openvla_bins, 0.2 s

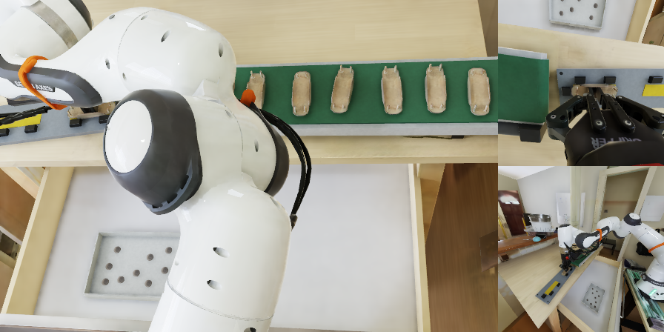R -314 -116 1095, 18 50 85, -98 10 14, 14. Camera 848, -17 -49 -85

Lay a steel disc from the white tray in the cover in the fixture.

128 128 128 128 128 128 9
